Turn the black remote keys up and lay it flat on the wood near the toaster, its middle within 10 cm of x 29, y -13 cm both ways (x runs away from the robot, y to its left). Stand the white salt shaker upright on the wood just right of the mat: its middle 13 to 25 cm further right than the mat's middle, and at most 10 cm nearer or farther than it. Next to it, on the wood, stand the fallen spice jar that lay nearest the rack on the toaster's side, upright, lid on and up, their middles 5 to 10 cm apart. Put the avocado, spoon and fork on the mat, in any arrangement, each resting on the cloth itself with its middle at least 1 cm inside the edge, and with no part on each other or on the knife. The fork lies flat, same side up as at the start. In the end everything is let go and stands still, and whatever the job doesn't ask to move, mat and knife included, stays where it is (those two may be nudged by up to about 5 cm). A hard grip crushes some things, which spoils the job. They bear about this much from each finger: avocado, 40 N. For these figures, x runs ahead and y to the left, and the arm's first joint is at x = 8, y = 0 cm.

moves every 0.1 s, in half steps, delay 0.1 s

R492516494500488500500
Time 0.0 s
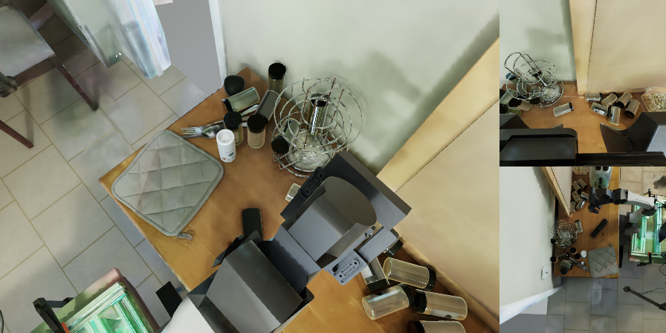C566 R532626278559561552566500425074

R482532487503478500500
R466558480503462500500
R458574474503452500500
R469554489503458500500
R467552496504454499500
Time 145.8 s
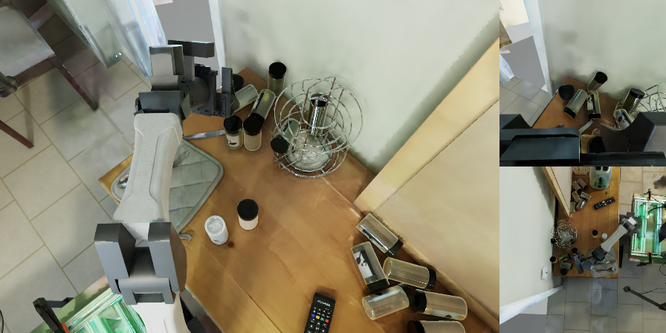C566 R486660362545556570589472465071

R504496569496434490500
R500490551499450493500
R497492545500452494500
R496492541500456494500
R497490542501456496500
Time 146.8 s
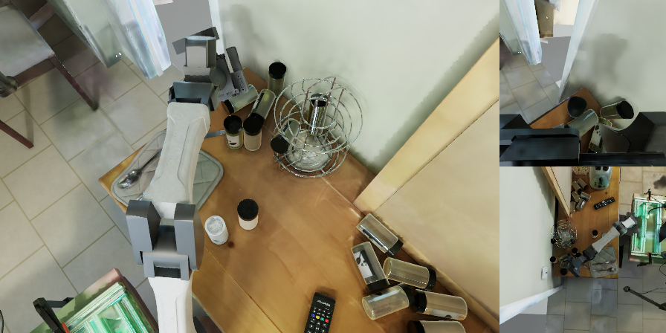C566 R491665377515559579593465509071

R504494521500474497500
R503496520500476497500
R499494510499480499500
R496492504500486500500
R496488501500488500500
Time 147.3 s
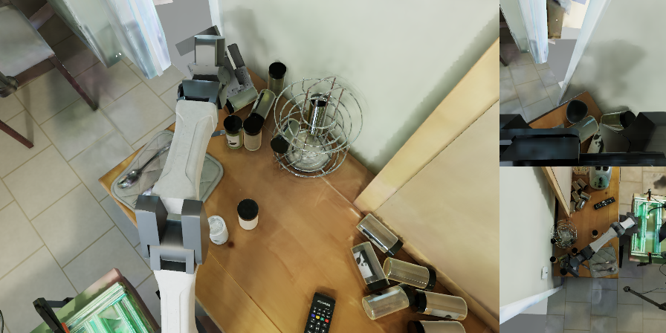C566 R492667380508559580591464518071

R496486501500490500500
R497486500500492500500
R497486500501494501500
R500488500
R500492500
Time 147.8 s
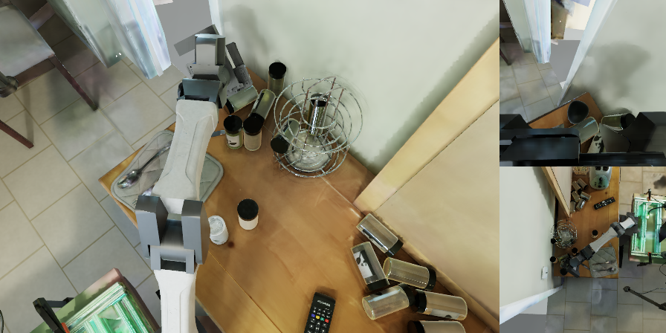C566 R491666380505559580591464521071

R501492499
R500492500
hold
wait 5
R499512516500498503500
R498528533503494506500
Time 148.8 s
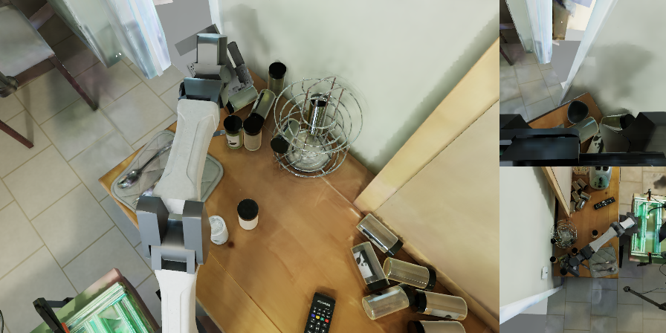C566 R492666380504559580591464522071

R498544547503492508500
R500568548500492511500
R500574540497494508500
R498568530497496506500
R497548520
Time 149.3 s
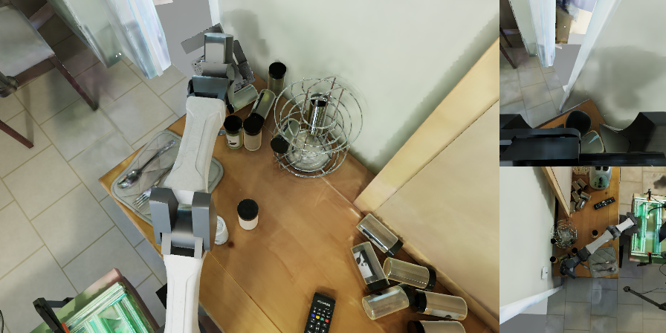C566 R492673388499558581591467525071

R497530520
R499514518506500503495
R499508516506500503495
R499506513
R499508510503500503505
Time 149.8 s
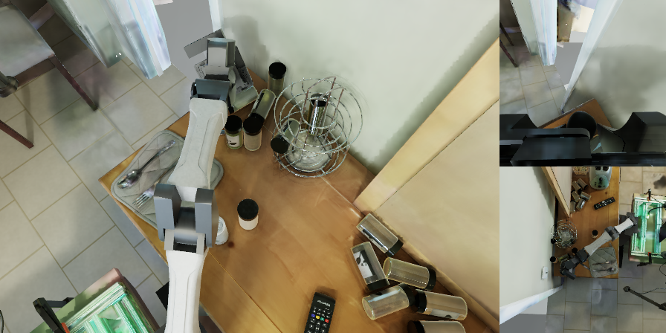C566 R492677389498559581591468526064

R499510510
R499510510
R500514508
R500512506500500500495
R500504503500500500495
